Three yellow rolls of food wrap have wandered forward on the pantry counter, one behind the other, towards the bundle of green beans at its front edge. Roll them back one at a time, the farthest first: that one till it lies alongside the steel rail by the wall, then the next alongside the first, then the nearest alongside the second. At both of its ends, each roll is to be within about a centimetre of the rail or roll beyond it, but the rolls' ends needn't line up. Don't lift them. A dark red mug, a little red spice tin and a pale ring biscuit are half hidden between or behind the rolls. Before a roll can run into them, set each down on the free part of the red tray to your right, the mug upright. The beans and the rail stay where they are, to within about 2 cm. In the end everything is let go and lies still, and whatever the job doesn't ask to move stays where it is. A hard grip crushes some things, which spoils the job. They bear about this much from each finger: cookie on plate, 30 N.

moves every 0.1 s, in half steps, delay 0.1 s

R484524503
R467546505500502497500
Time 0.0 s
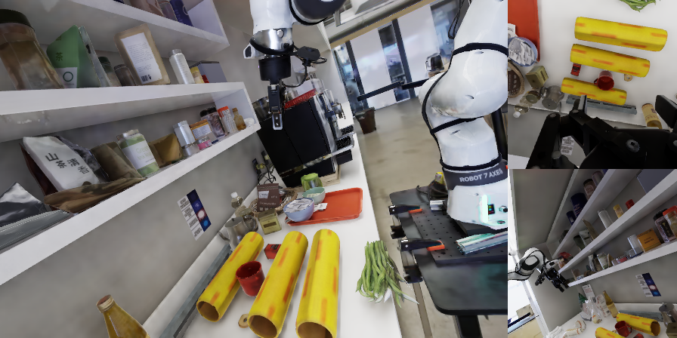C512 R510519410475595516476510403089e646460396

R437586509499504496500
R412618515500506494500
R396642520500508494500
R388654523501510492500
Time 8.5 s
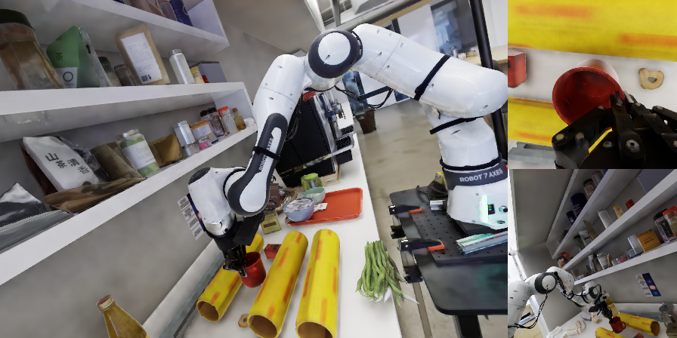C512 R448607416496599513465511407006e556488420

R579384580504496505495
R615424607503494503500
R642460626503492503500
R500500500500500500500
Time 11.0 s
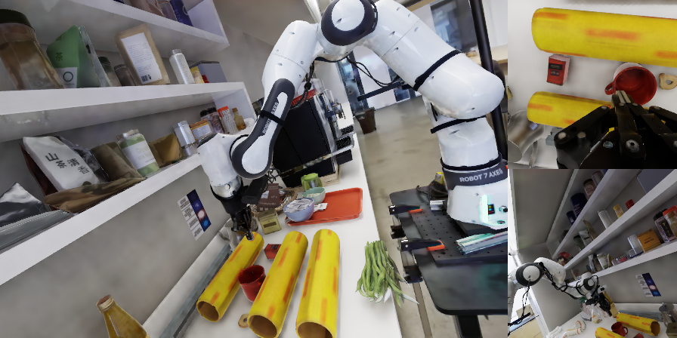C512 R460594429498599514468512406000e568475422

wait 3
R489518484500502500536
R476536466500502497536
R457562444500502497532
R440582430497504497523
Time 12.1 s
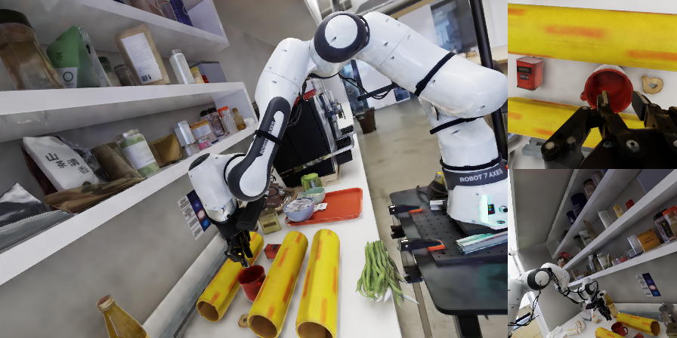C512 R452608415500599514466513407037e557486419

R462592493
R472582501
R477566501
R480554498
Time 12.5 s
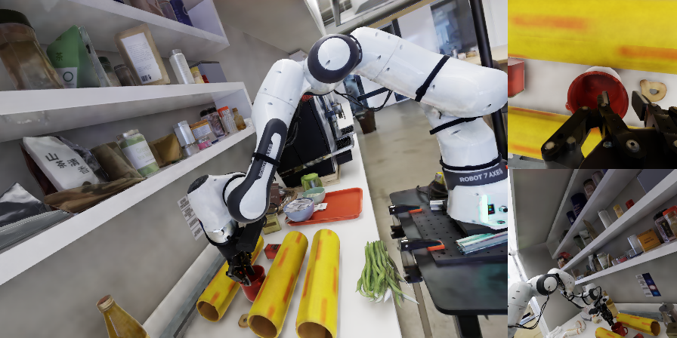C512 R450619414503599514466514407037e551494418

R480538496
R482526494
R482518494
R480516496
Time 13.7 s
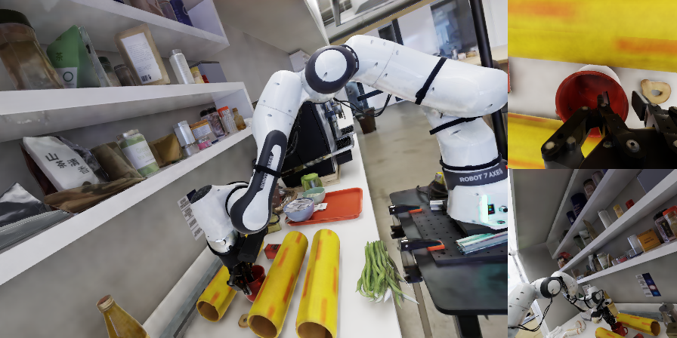C512 R448625413500599513465512407037e549498418

hold
hold
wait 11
R503498500500500500464
R503498500500500500464
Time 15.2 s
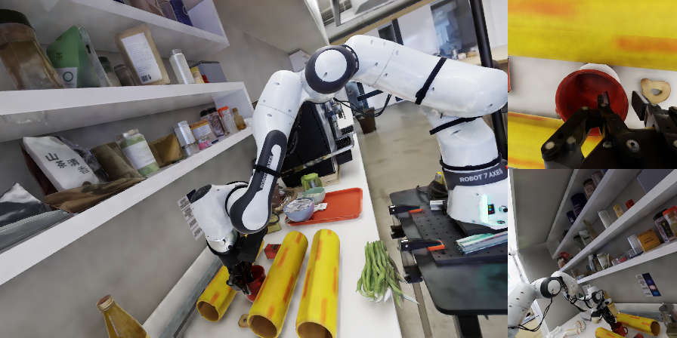C512 R447624414500599513465512407033e549498418

R503498500499500498468
R504500499499500498478
R504500499500500497488
R504502499500500497494
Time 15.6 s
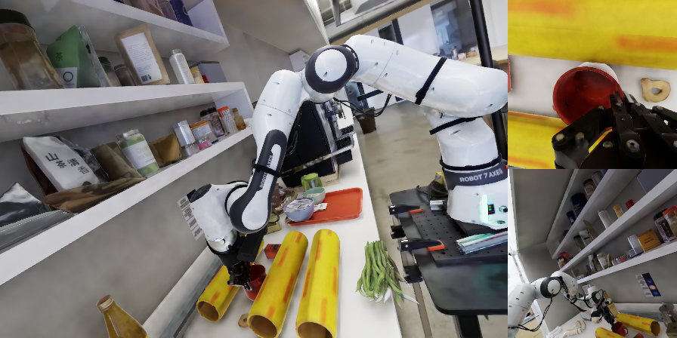C512 R447624414500599513465512407007e549498418

R504502499500500497494
R504502499500500497494
R504502499
R503502497
hold
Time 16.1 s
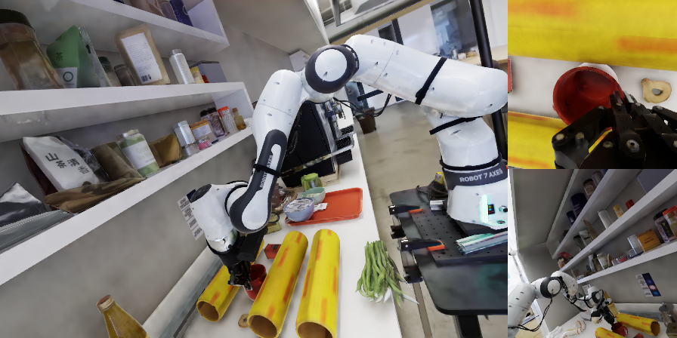C512 R448624414501599513465513407007e549498418

hold
hold
hold
hold
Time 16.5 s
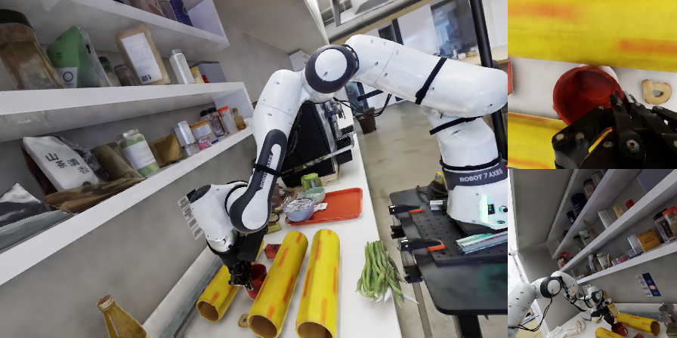C512 R448624413501599513465513407007e549498418

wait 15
R494482508500500503494
R493462516
R490436522501500507494
R490414525502500509494
R498384523502500506494
R506362516
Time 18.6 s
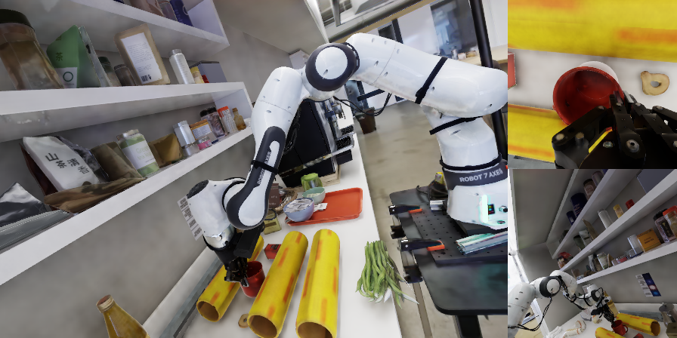C512 R445618415498599514465512407007e551495418

R531348526500498500494
R551342538
R596376576500494500494
R638414606502492499494
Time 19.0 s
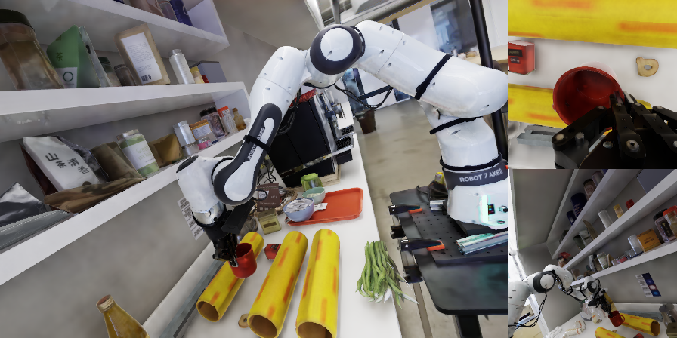C512 R445598419497599513465511407007e558486419

R670450628500490497494
R684468635500490500494
R685474633500490503494
R684472629501490504494
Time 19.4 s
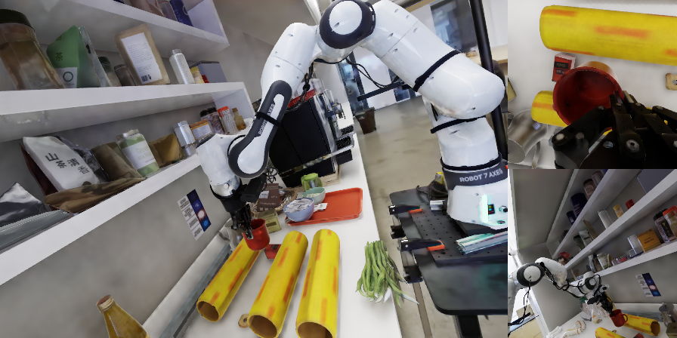C512 R465594439500599513469512406007e571474424

R683470625501490504494
R680470625502488506494
R676472626502488506494
R673476625504488507494
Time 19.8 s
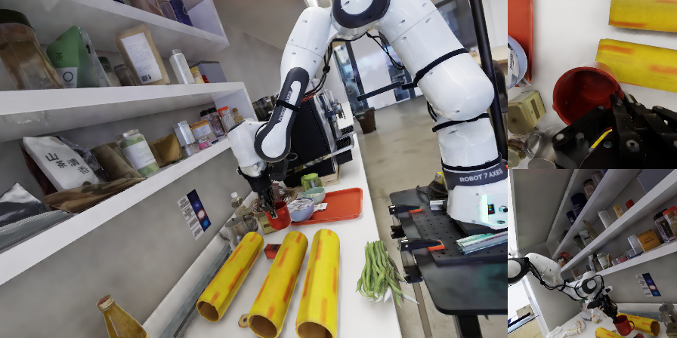C512 R489593458501599512474512404007e585465426

R670480625504488507494
R668484625504488507494
R664486623504486507494
R661488623504486507494
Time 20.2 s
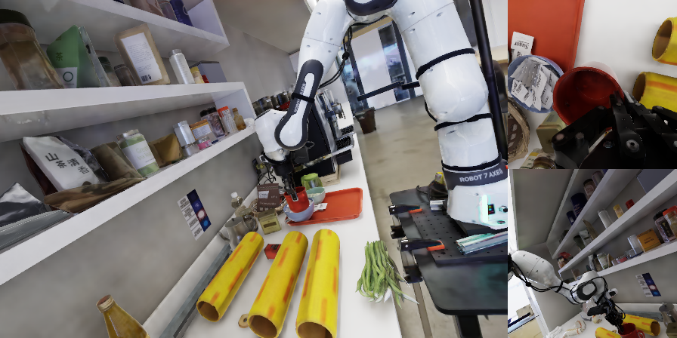C512 R512593479501599511480511403007e596461426

R658490623504486507494
R655492623504486507494
R651494624505484506494
R648494623505484506494
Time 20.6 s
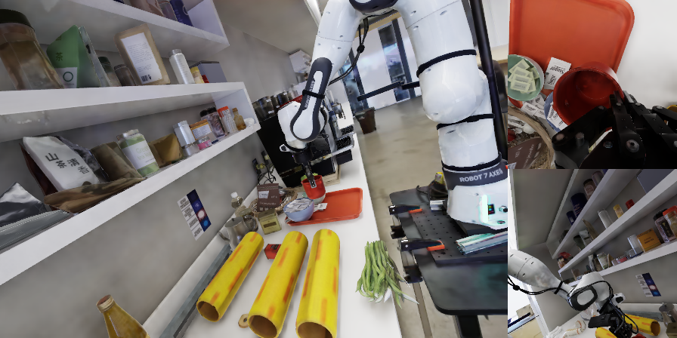C512 R535595499500599510486510401007e602460428

R641500619505484506494
R633506615507486508494
R613528601507488508494
R595550590505490506494
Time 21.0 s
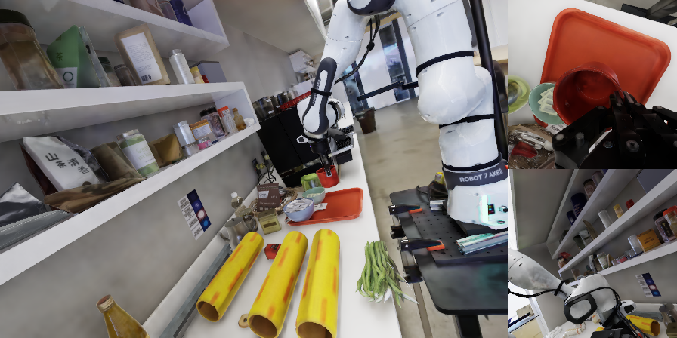C512 R556596516499599510493510401007e605460432

R562572563505492503494
R532586544505494503494
R509590529507496505494
R498590523507498505494
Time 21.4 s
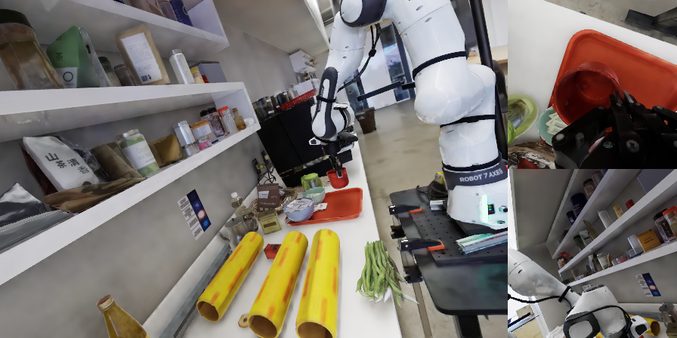C512 R564608522498600509496509401007e603464441

R497570521507498505494
R496552520507500505494
R496534520507500505494
R496522520507500505494
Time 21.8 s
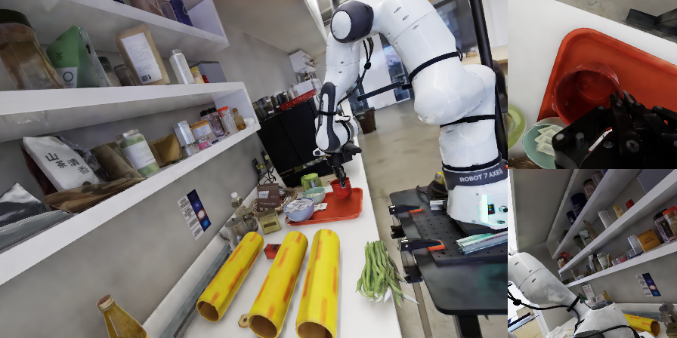C512 R564619522499600509496509400007e598469448

R497514515507500505494
R501512510508500506494
R501504504508500506494
R504500502507500505494
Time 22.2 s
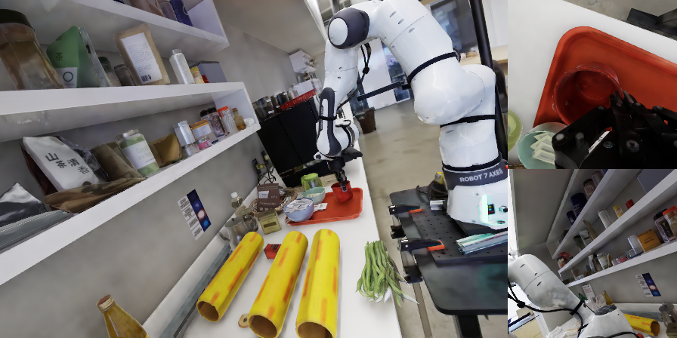C512 R564623523499600510496510401007e597471450

R506498498507500505494
R506498498507500505494
R506498498507500505494
R506498498505500503494
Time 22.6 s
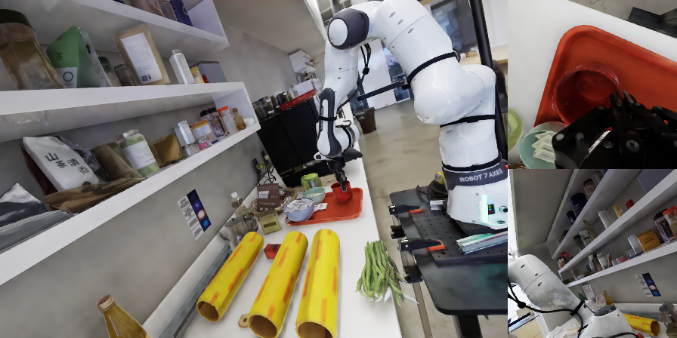C512 R564623523498599510496510401007e597471451

R506498498504500505494
R506498498504500505494
R506496498
R506496498
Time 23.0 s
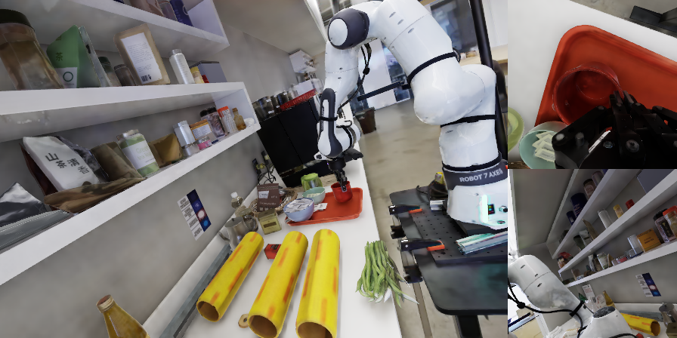C512 R564623523497599511496511401007e597471451

R503496497
R503498497
R503502497
R502502496500500500529
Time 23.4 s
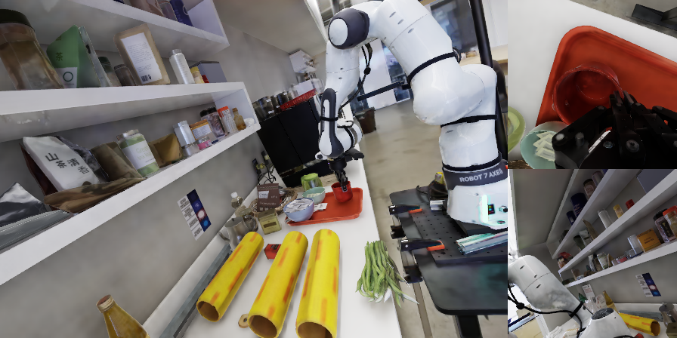C512 R564623523496599512496512401007e597471451

R502502496500500500529
R502500499500500500527
R500500500500500500517
R500500500500500500508
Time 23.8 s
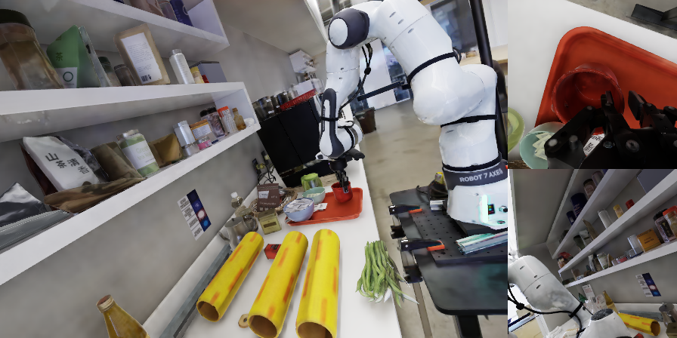C512 R565623522496599512496512401036e597471451

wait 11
R502470496
R503440492
R502402490
R501372486
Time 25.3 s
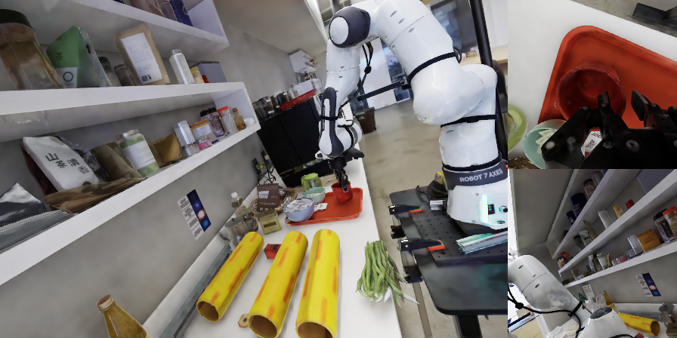C512 R564619523495599513496513401036e599469448

R470368462495506497530
R438376440495512497530
R396416413493520495527
R371452395492524494517
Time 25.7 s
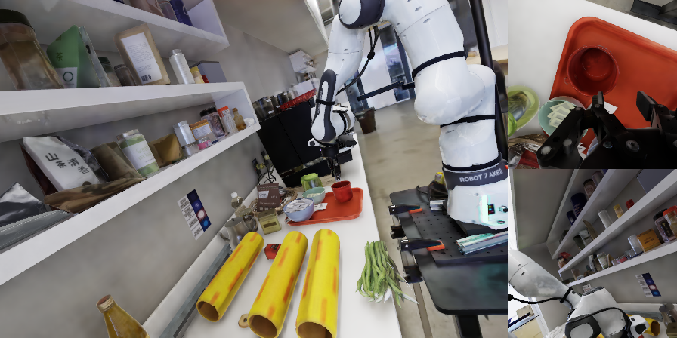C512 R555602519494599512492512401058e603463437

R355482390489528493508
R352496395491530492500
R351498406491532492500
R348500417492534491500
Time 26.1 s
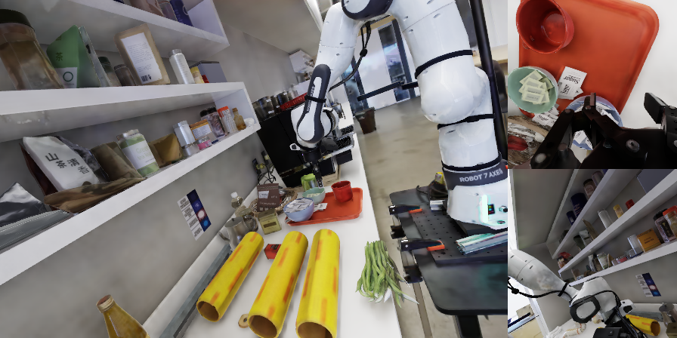C512 R532599500495600508480507402066e599462431

R344502423492534491500
R341506425492534491500
R338508425494534490500
R336510425494534490500
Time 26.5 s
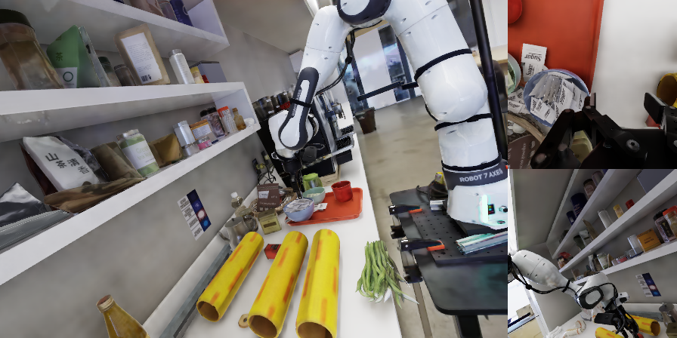C512 R508598485495600504466502406066e590464431

R338518428494532490500
R341526431495528491500
R354544441497524490500
R368560447497520490500
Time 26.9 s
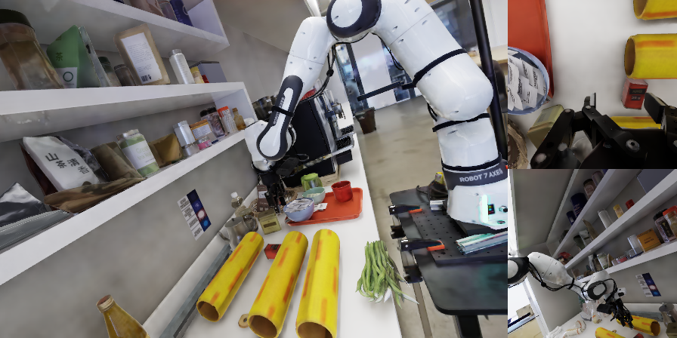C512 R484600471496600501455499410066e579471431

R396562465499514490500
R419560480501510492500
R453542498502508490500
R475524511502508490500
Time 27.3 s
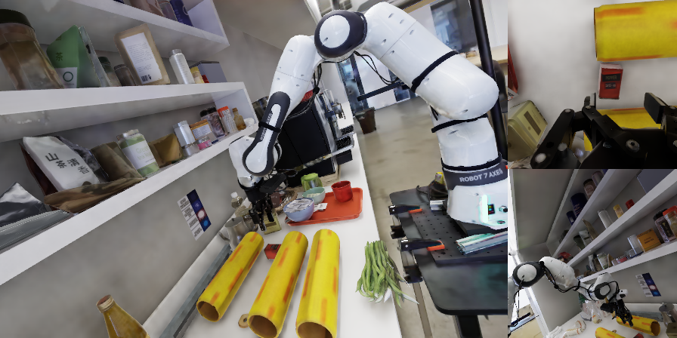C512 R471608463496600499452497412066e569478432

R490510516505506490500
R499502517505506490500
R503500516505506490500
R505500515505506490500
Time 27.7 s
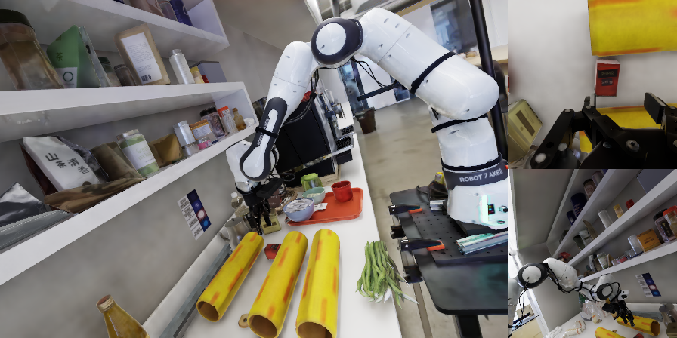C512 R469609464497600499451498413066e566480433

R503502513503504492500
R503504510503502495500
R502506509
R501504504
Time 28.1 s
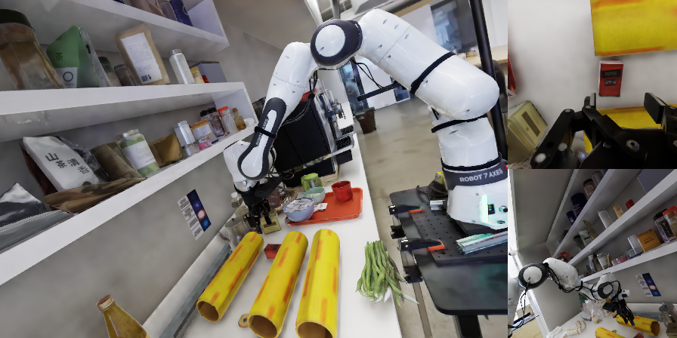C512 R470609465500600500450500414066e566481433

hold
hold
hold
hold
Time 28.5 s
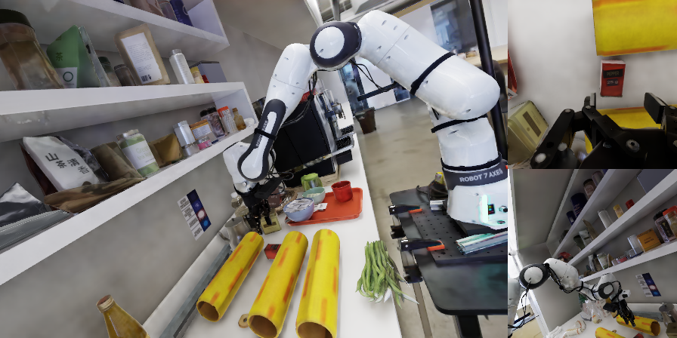C512 R469609465500600501450501414066e565482433

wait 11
R503524500500504500500
R500550500500508500500
R500576500500510500500
R496596501500510500500
R490604501501506504500
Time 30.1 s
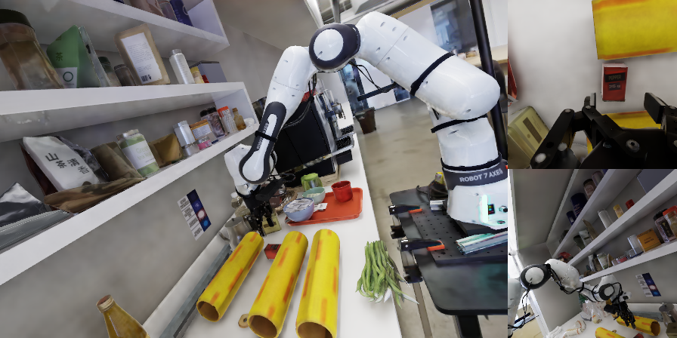C512 R471615465502600500447502415066e563484434

R486602502501504504500
R484590503502502506500
R484578503502502506500
R483562504502502506500
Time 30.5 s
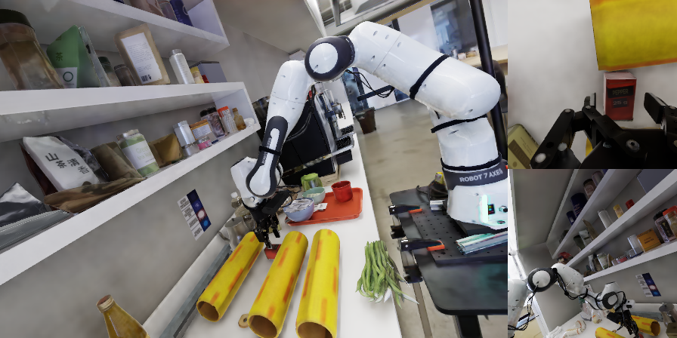C512 R472627465502600500446501416066e560489435

R483552504502502506500
R481538506
R481528506
R481520506
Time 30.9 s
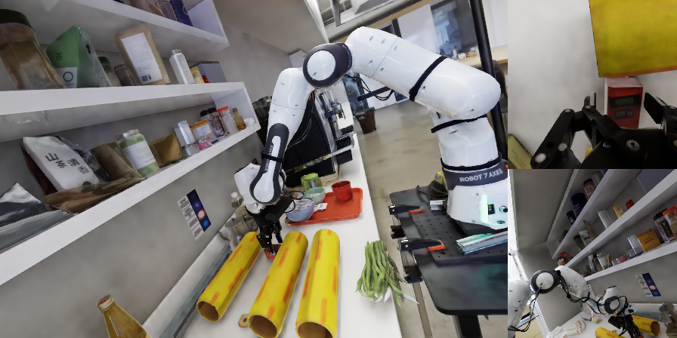C512 R473632465502600500446501416066e558492436

R481516506
R481516506
R481516506
R485516505
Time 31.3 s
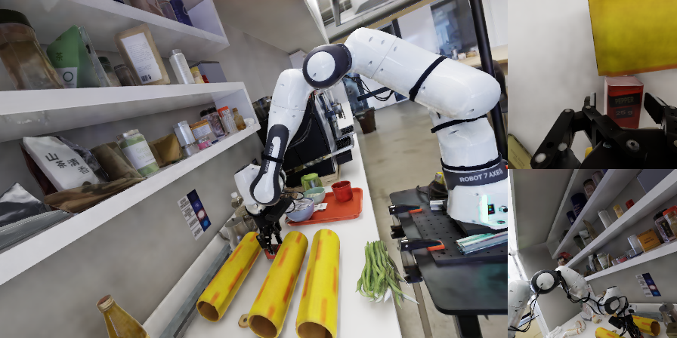C512 R471632465501600500446501416066e557493436

R490512503
R494508502
hold
hold
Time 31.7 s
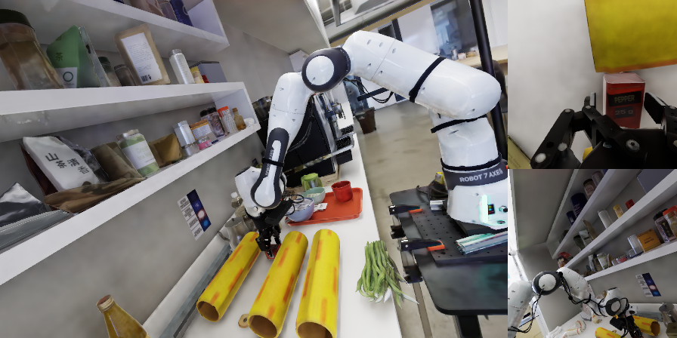C512 R470634465500600501445501416066e556494436

R503496500
R503496500
R504496499
R504496499
R504496499
R504496499
R504496499
R504496499
R504496499
R504496499
R504496499
R504496499
R504498499
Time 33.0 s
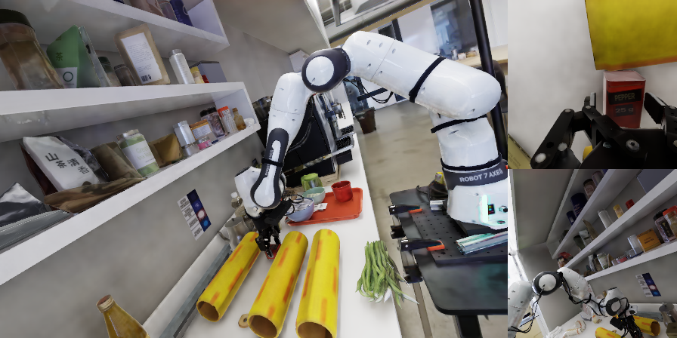C512 R470634466500600501445501416066e556494436

R506500498
R506500498
R506500498
hold
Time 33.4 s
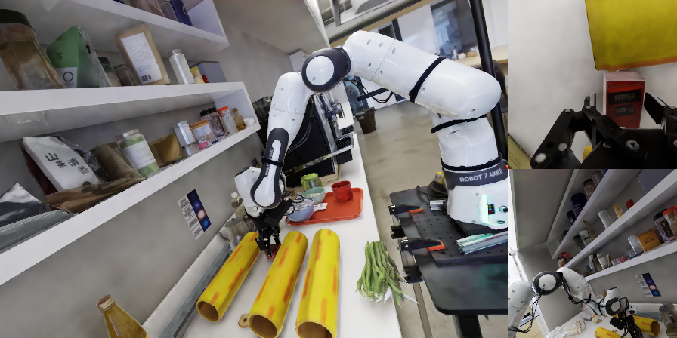C512 R470634465500600501445501416066e556494436

hold
hold
hold
hold
R498500501500500500465
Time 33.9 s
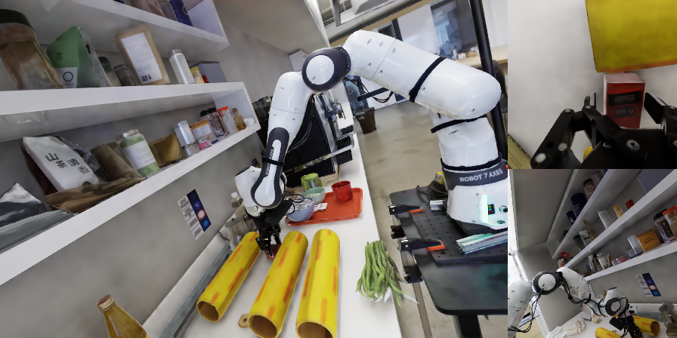C512 R470634465500600501445501416066e556494436

R498500501500500500465
R498500501500500500469
R498500501500500500478
R498500501500500500486
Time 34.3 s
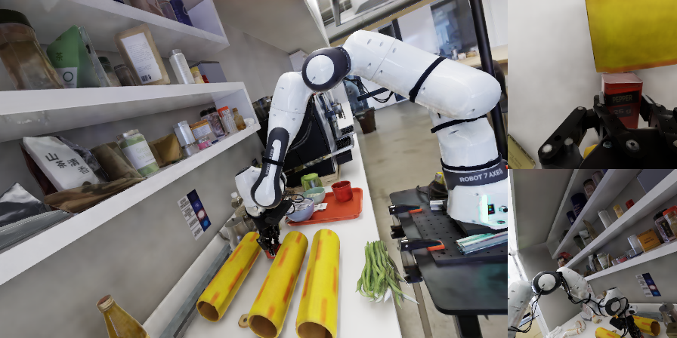C512 R470634465500600501445501416045e557494436

R498500501500500500486
R498500501500500500486
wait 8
R494478502
R488454505
R485424505
R485400505501500502490
